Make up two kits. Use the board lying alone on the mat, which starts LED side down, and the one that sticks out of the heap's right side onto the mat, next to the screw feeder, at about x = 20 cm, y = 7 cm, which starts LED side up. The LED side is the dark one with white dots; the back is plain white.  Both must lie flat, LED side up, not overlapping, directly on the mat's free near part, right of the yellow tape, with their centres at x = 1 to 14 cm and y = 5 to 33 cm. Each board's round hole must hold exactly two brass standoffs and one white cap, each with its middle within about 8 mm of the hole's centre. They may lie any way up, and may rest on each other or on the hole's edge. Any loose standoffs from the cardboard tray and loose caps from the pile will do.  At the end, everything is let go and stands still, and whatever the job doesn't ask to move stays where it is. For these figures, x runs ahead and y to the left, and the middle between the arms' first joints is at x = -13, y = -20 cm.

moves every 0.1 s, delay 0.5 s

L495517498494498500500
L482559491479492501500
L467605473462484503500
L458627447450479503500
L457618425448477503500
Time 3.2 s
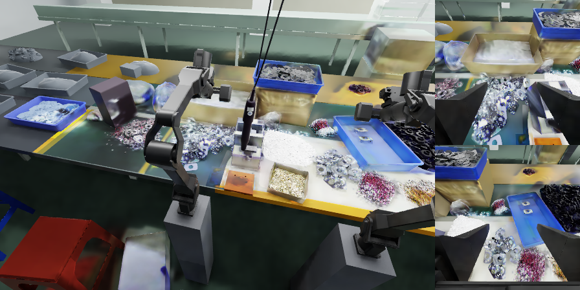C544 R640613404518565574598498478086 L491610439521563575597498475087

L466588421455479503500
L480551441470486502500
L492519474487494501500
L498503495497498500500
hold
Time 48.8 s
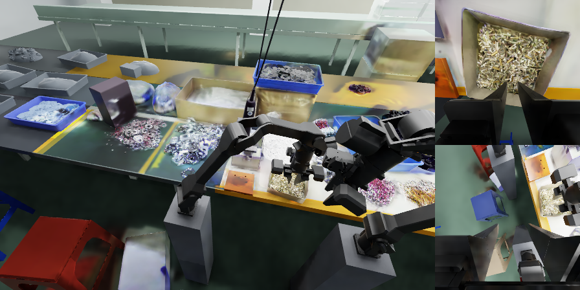C544 R570620325462593501545518588052 L571670373499600500598501479003

L500505501
L500505500
L500505500
L500505501500501500500
L500505501
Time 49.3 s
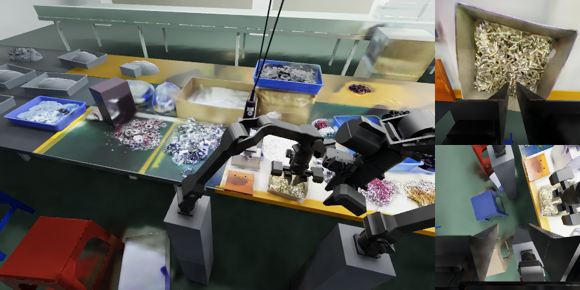C544 R570620325462593501545518588052 L571673373499600500598501479011

L500504500
L500503500
L500503500
L500502500
L499502500
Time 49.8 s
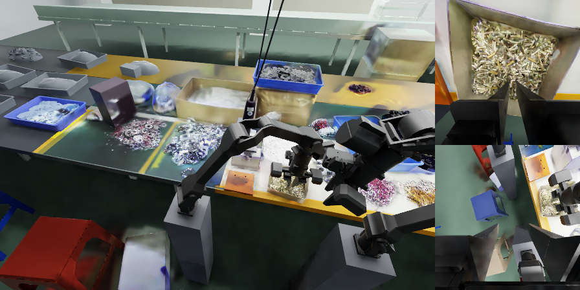C544 R570620325462593501545518588052 L571675373499600500598501478011

L500502500
L499503500
L500502500
L499502500
hold
L500502500
L499503500
L500502500
L499502500
L500502500500500501495
L499501500500500501495
L500501500500500501495
hold
L499495500
L499489500
L500485500500500500505
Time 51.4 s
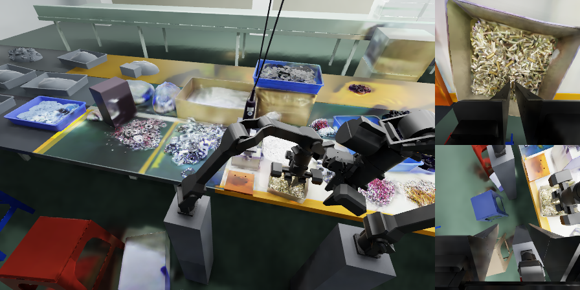C544 R570620325462593501545518588052 L572675373500600500598500478002

L500488500
L500494500
L501498500
L501498500
L501498500
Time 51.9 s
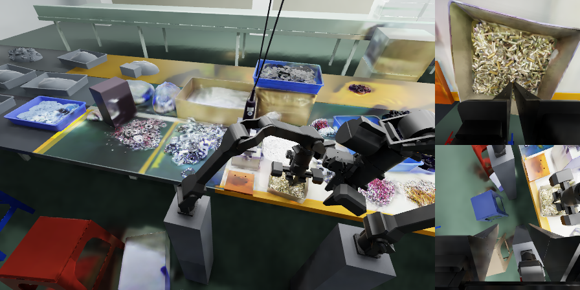C544 R570620325462593501545518588052 L571673373498600500598502478002

L501498500
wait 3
L497498501
L490493502
L479488505500499500500
L468483507
L457481507499498500500
L449481506499498500500
L443483503500497500500
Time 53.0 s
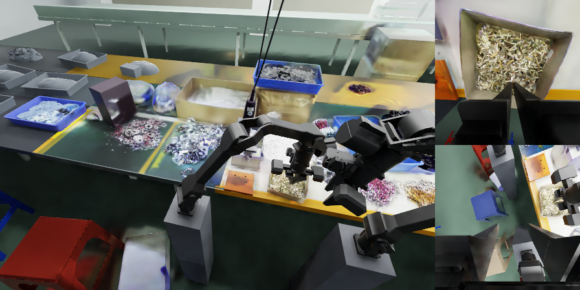C544 R570620325462593501545518588052 L570670373499600500598501478002

L438487500500497500500
L436492497499497499500
L436498494
L440504491499498500500
L446508490500498500500
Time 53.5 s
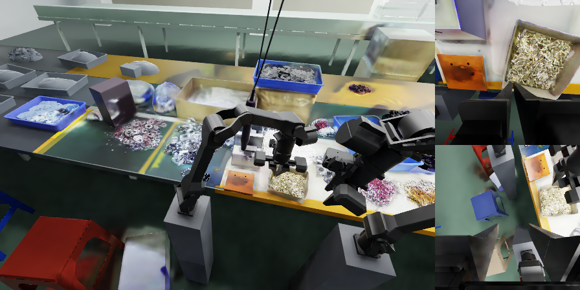C544 R570620325462593501545518588052 L548660377499600500598501482002

L453511490500498500500
L462511490500498499500
L472510491
L484507495
L494503498
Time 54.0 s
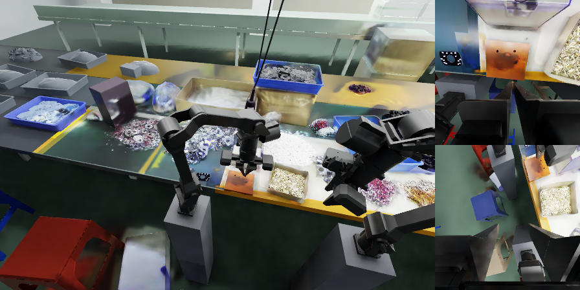C544 R570620325462593501545518588052 L518659373500600499599500487002

hold
hold
hold
hold
L499501502500498500500
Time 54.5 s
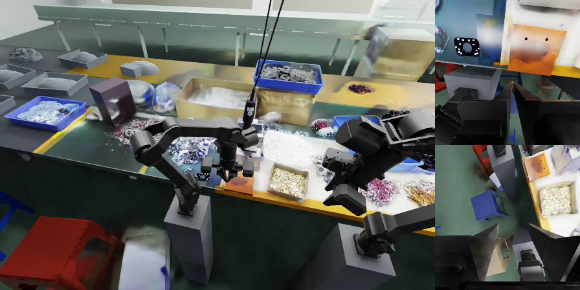C544 R570620325462593501545518588052 L506663370501600499599499488002

L495504508500494500500
L490507516500488500500
L483511523500483500500
L477514526500481501500
L472516527500478501500
L468516524500477501500
L466516520500477501500
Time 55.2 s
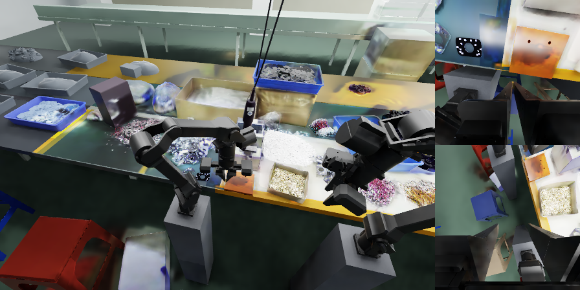C544 R570620325462593501545518588052 L504664373501600499600499496002

L466515516501479501500
L470512511501482501500
L477509506500486501500
L486506503500492500500
L493503501500496500500
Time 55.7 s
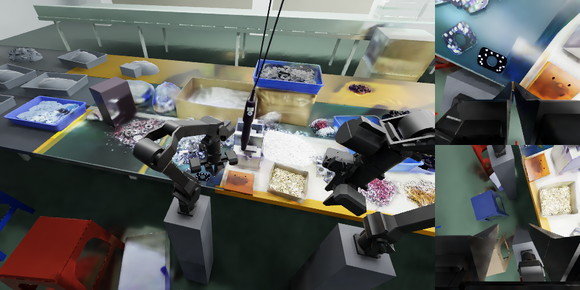C544 R570620325462593501545518588052 L490671385501600500594499533002

hold
hold
hold
hold
L500502500
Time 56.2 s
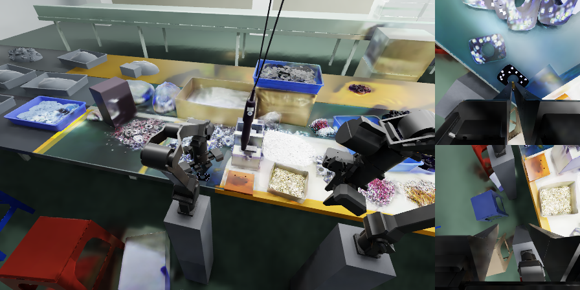C544 R570620325462593501545518588052 L481675388500600500586500552002

L500504500
L500505499
L500505499
L500505499
L499505499
L499505499
L500503500
hold
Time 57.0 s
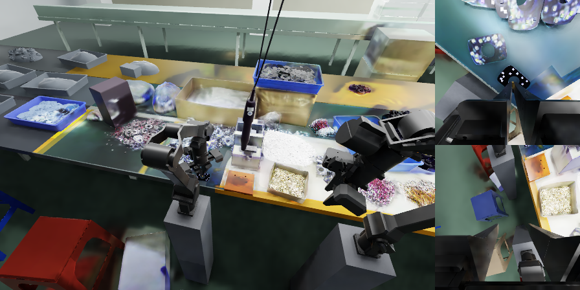C544 R570620325462593501545518588052 L481677388500600500585500552002

hold
hold
L500500499500501500514
L500500500500501500511
L500494499500500500507
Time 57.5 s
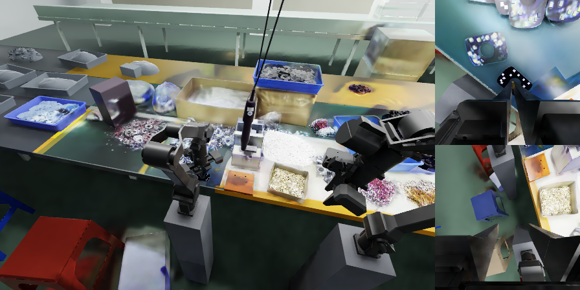C544 R570620325462593501545518588052 L480679388500600500585500552002

L500488500500500500495
L500484501500500500505
L500488501
L500495501
L500499500
hold
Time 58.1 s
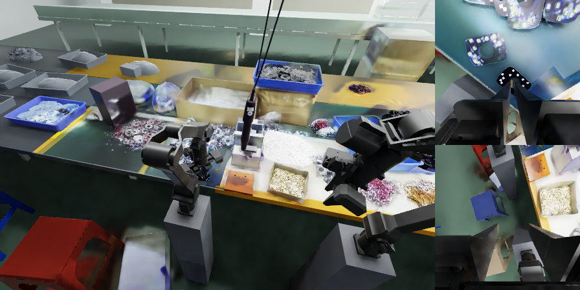C544 R570620325462593501545518588052 L481676388500600501586500552013

hold
L502499500500502500500
L508498499500506500500
L516497496500513500500
L523495493500519500500
L528493489500523500500
L530492486500526500500
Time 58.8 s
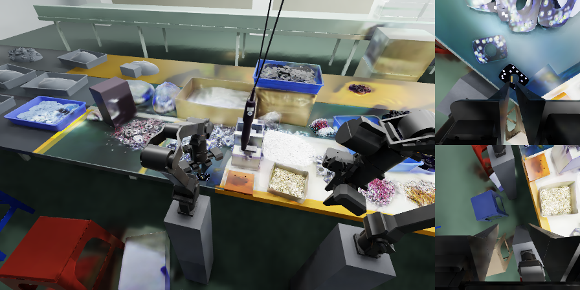C544 R570620325462593501545518588052 L481673388500600500586500551010

L531492482501528500500
L530493478500529500500
L528493476500528500500
L524493476500525500500
L518494478500521500500
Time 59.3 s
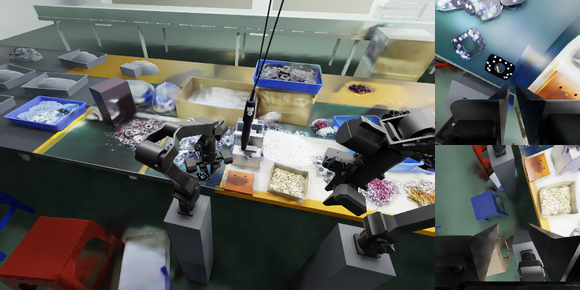C544 R570620325462593501545518588052 L492671384500600500598500521010

L513495482500517500500
L507497489500510500500
L503499496500504500500
hold
hold
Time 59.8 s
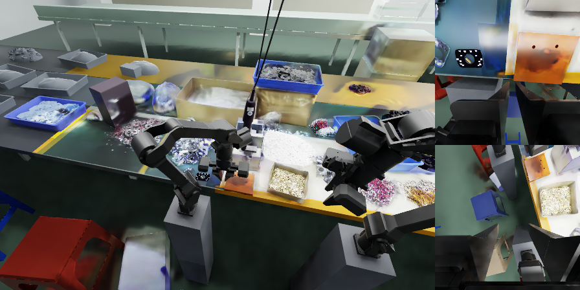C544 R570620325462593501545518588052 L505667373501600501597499476010

hold
hold
L503499500500502500500
L513495503500508500500
L527490507500516500500
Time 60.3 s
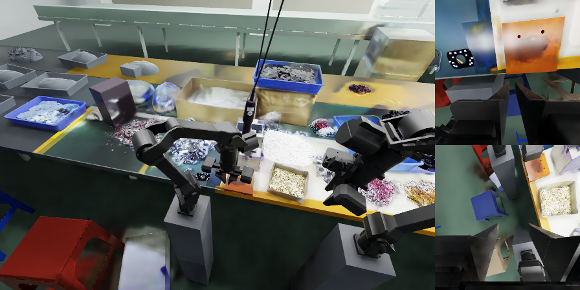C544 R570620325462593501545518588052 L507667370501600501595499468010

L540488509500524500500
L550489509500529500500
L559492508500533500500
L565497506500535500500
L566503503500535501500
L563509500500534500500
L557513497500531500500
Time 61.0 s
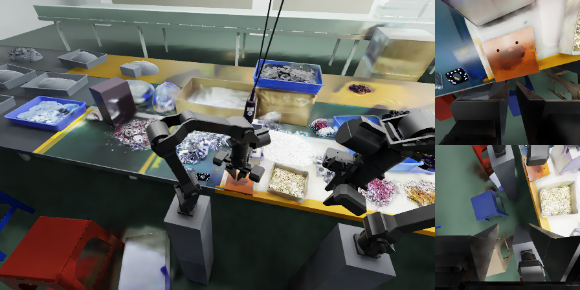C544 R570620325462593501545518588052 L521663374501600500581499441010

L548514494500527500500
L536513494500520501500
L521509496500512501500
L508504499500505500500
hold
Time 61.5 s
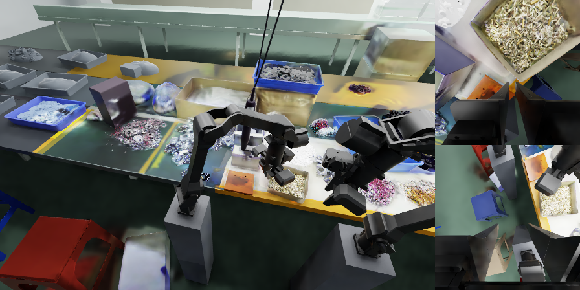C544 R570620325462593501545518588052 L552666375500600499534499406010

hold
hold
hold
L501502500500503500500
L501504500500505500500
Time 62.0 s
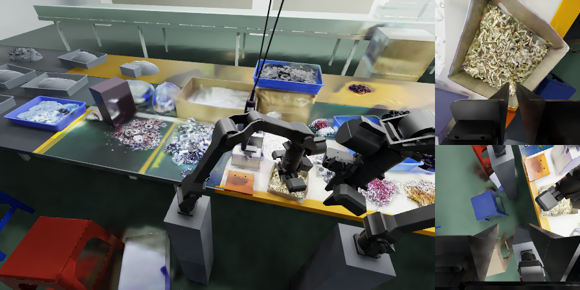C544 R570620325462593501545518588052 L562670374499600498515498401010

L501505499500507500500
L501505499500506500500
L501505500500506500500
L501505500500506500500
L501505500500506500500
L501505500500506500500
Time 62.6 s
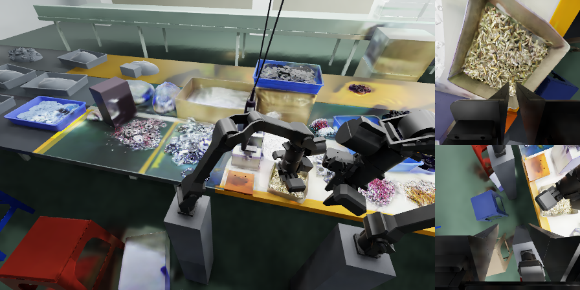C544 R570620325462593501545518588052 L563671374499600498510498400010

L501504500500505500500
L500505500
L500505499
L500505499
L500504500
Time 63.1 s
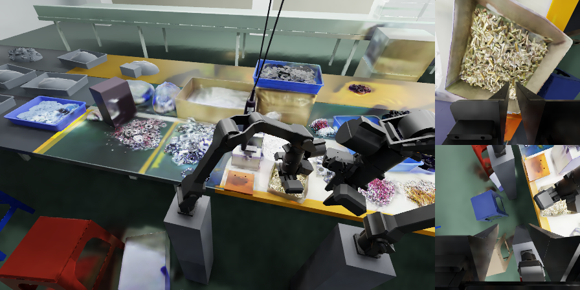C544 R570620325462593501545518588052 L563673374500600498500498400010

L500503500
hold
hold
L499502500
hold
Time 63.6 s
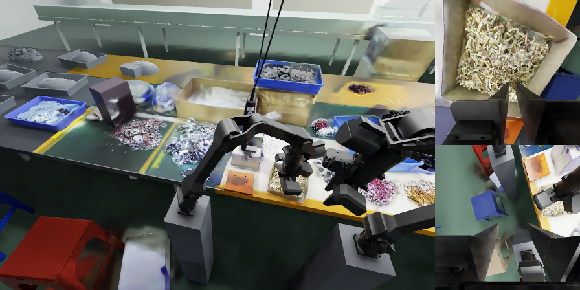C544 R570620325462593501545518588052 L563675373500600498497498400010

L500501500500499501495
L500500500500499501495
L500500500500500500496
hold
L499495499
L500488499
L501484499500500500505
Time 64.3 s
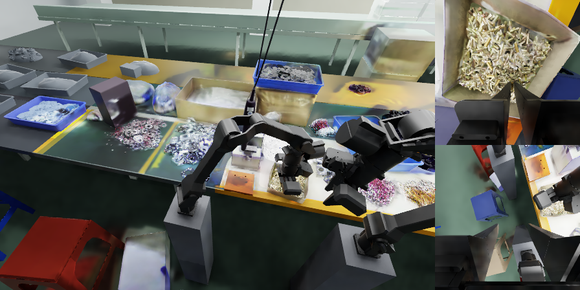C544 R570620325462593501545518588052 L563675374499600499498499400002

L501487501
L501493501
L501497501
L501498502
L501498501
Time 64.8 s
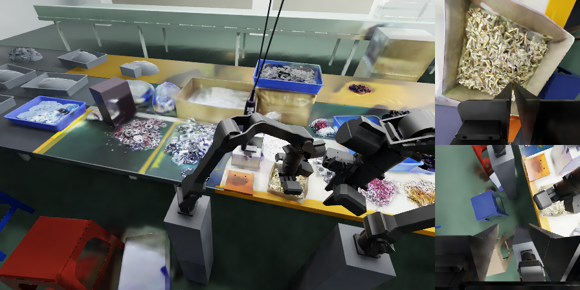C544 R570620325462593501545518588052 L563672373498600497497497400002

L501498501
L500498500
hold
hold
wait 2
L497498501500498500500
